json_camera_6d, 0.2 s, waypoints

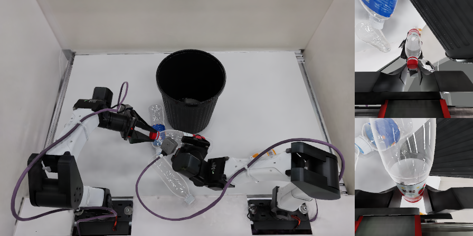R 59 88 917, -24 -53 81, 40 -82 -41, 53. L -86 54 844, 86 23 45, 38 -89 -27, 30. Camera 944, -1 -50 -87
{"right": {"position": [0.059, 0.088, 0.917], "rotation": [-0.883, -0.229, -0.409, 0.403, -0.816, -0.414], "gripper": 0.053}, "left": {"position": [-0.086, 0.054, 0.844], "rotation": [-0.338, -0.402, 0.851, 0.379, -0.886, -0.268], "gripper": 0.030}}

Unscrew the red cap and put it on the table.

{"right": {"position": [0.058, 0.089, 0.916], "rotation": [-0.881, -0.224, -0.417, 0.401, -0.821, -0.406], "gripper": 0.012}, "left": {"position": [-0.107, 0.052, 0.830], "rotation": [-0.398, -0.168, 0.902, 0.293, -0.955, -0.049], "gripper": 0.000}}
